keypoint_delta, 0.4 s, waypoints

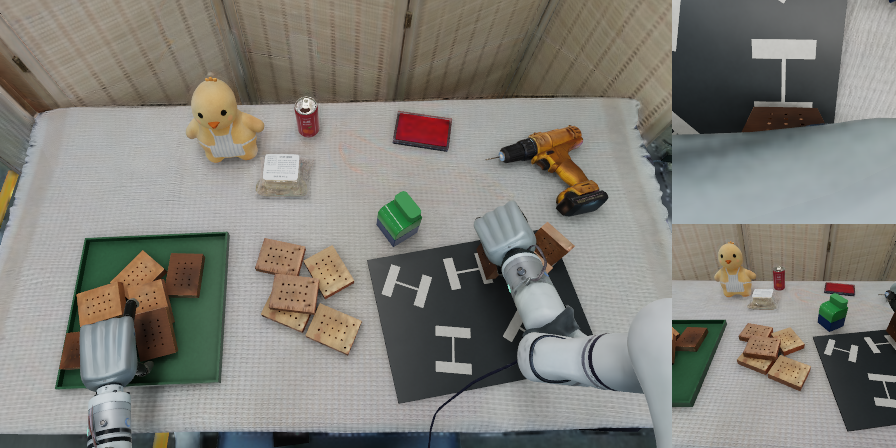R 278 802 305, 0 100 -1, -19 1 98, 65, tips -21 85 135, -30 139 150, -37 81 95, -41 87 70, -53 92 57. L -371 831 158, 10 92 39, -23 -36 91, 97, tips 0 69 142, 11 156 147, 23 82 97, 37 84 82, 59 86 88. Camera 902, -2 91 41, 100 2 0

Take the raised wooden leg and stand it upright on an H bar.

R500512499491499543508499455t500500500i500500500 L499520504498499505502502493t500500500i500500500
